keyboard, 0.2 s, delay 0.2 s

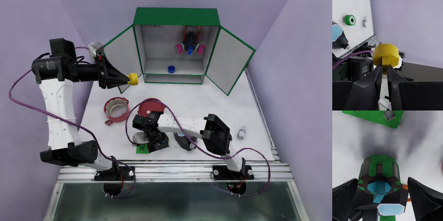R -25 800 271, -3 100 -1, -30 0 95, 81. L -148 421 369, 88 31 36, 34 -94 -4, 9. Camera 850, 0 87 49, 100 0 0

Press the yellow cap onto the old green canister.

L> x9
